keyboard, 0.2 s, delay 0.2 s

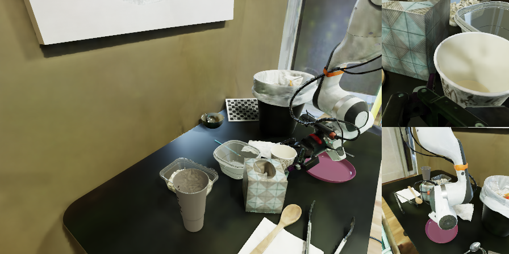R 305 512 652, -90 39 -20, -21 1 98, 88. Camera 581, -2 47 88, 100 5 0

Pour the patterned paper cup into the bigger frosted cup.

> x8
